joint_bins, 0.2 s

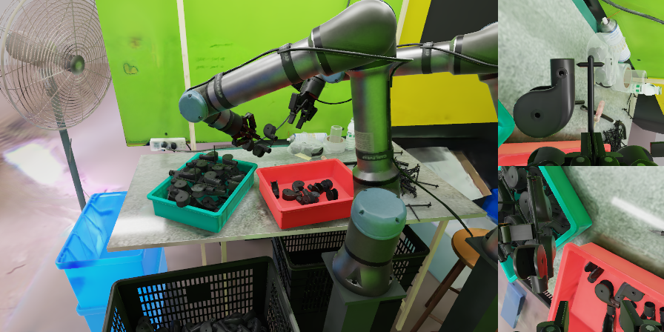R joints -46 -121 -72 -71 127 18, 500 290 236, -34 48 -81, 35 -74 -58, 48. L joints -30 -104 -102 -100 46 45, 491 438 196, 41 -71 -57, 29 -50 82, 5. Camera -499 608 644, 86 -13 -50, -14 -99 1

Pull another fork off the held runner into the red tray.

135 122 146 129 127 133 139 128 128 128 128 128 128 1
